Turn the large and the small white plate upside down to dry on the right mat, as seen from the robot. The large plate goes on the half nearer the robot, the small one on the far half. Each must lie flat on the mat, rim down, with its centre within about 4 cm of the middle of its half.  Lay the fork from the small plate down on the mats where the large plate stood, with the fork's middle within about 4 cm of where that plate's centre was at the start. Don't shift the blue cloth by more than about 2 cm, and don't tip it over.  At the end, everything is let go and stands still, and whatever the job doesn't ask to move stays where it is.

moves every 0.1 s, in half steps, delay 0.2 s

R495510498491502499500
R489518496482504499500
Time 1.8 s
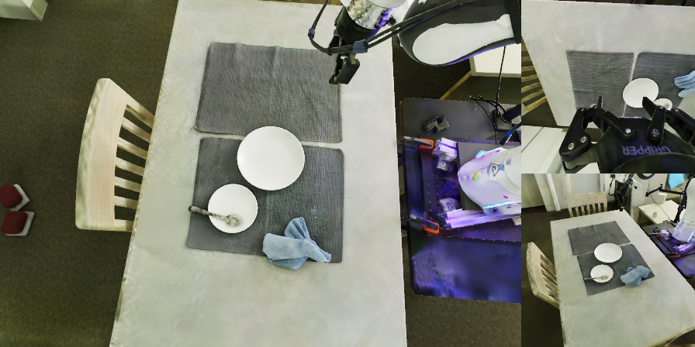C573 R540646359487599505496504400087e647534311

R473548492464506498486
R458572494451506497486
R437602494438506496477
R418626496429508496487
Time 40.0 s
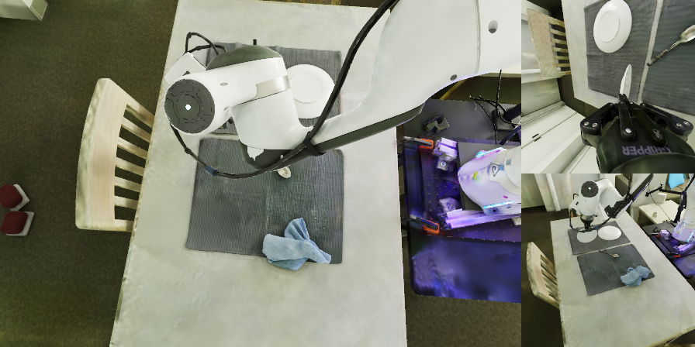C573 R479659350502577563496563423004e590567309

R501588604588488497495
R498592601581488496495
R495580589561490496495
R487568577546490496495
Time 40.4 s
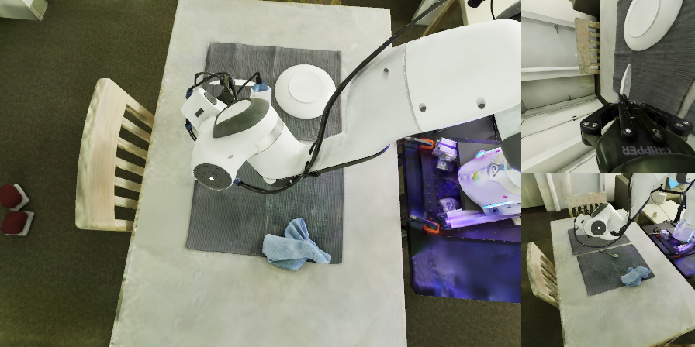C573 R481670365501543590498590457004e583578302

R483554551529492496495
R481546532518492497495
R484544513511492495495
R486546504508492494495
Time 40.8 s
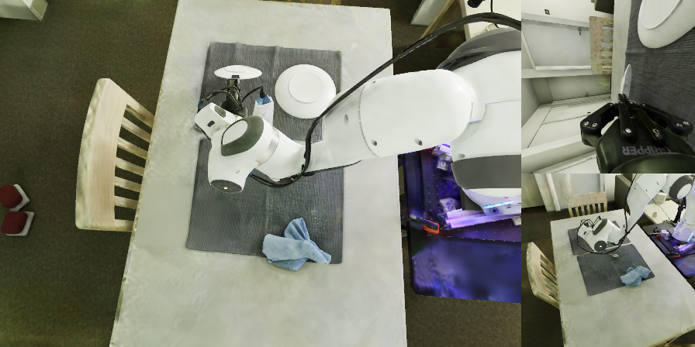C573 R481678375501528596498596472004e579589300

R489548500508492494495
R492552501508492494495
R493542503507492495495
R493532505506492493495
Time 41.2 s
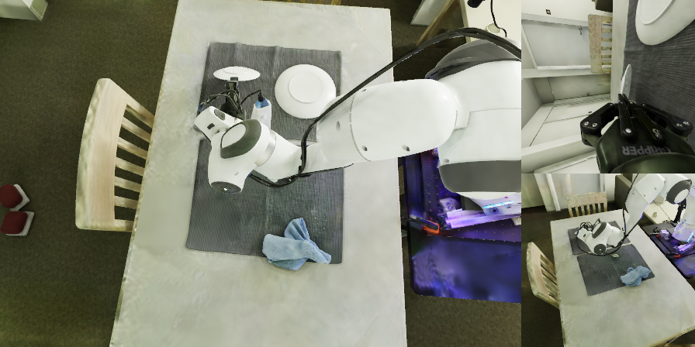C573 R480683375500527596497596473004e577594300

R493522505506492493495
R493518505506492493495
R495518504506494493514
R497520503506494493505
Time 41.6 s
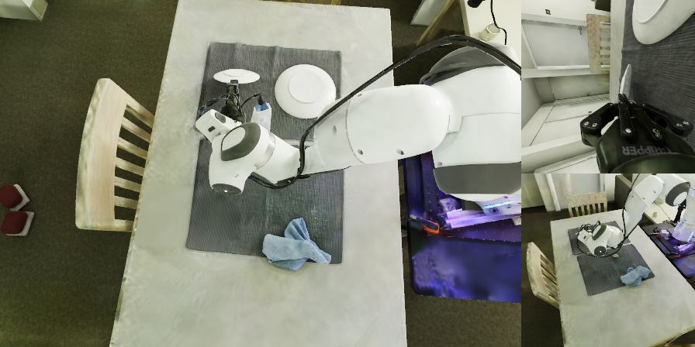C573 R480684375500527596497596473004e577596300

R497520503506494493505
R499518503504496494500
R499518494500498496500
R500518485495498498500
